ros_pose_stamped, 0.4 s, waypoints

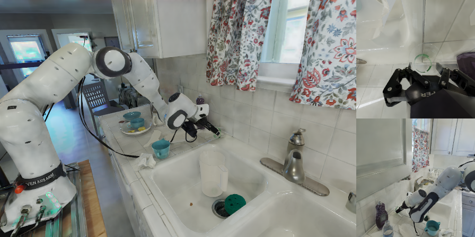R 800 1 50, 68 -10 -73, 15 99 0, 81. Camera 171 -684 532, 46 80 -39, 85 -52 -8
pose: {position: {x: 0.7998, y: 0.0014, z: 0.0496}, orientation: {x: 0.068, y: 0.928, z: -0.029, w: 0.366}}
gripper: {position: 0.0811}

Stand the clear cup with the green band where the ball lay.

pose: {position: {x: 0.7967, y: 0.0021, z: 0.0431}, orientation: {x: 0.069, y: 0.927, z: -0.029, w: 0.367}}
gripper: {position: 0.0808}
